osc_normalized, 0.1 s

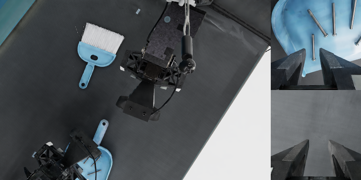R -76 -106 101, 0 1 -100, 97 24 0, 25. L -27 224 24, 0 -2 -100, -99 15 -1, 17. Camera -104 6 713, 6 -9 -99, -82 -57 0

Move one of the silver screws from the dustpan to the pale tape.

[0.000, 0.000, 0.000, 0.000, 0.000, 0.000, 0.19, 0.001, 0.000, -0.018, 0.000, 0.000, 0.000, 0.41]
